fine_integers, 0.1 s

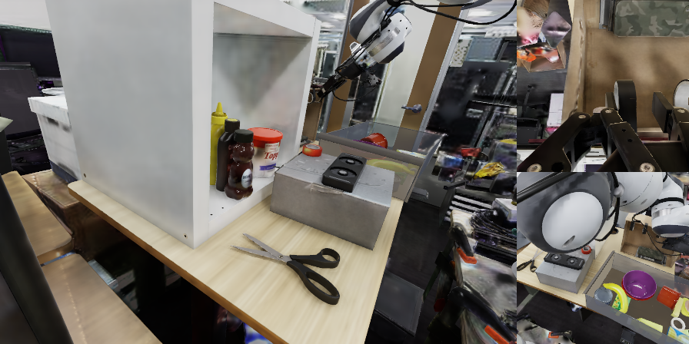R 653 -443 218, 66 -1 -75, 3 100 1, 40. Camera 310 588 313, 46 -79 -40, -84 -54 10
65320,-44259,21770,400,24249,30,3963

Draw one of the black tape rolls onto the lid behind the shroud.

66019,-44838,21648,668,24072,-186,4021
